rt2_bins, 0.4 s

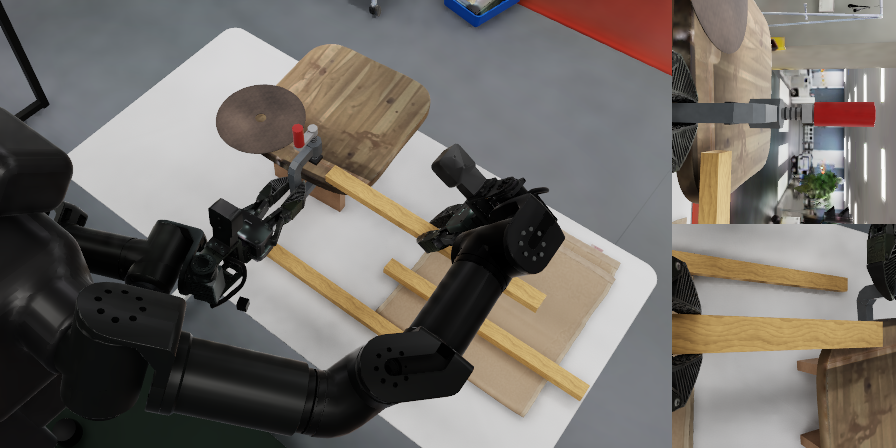R 536 -308 222, 1 57 -82, 100 1 2, 30. L 475 -59 214, 99 9 -7, 9 -100 0, 14. Camera -68 -611 1270, 41 35 -84, 64 -77 -1

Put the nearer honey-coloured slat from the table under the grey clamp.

0 130 137 124 129 129 129 255 128 128 128 128 128 128 255
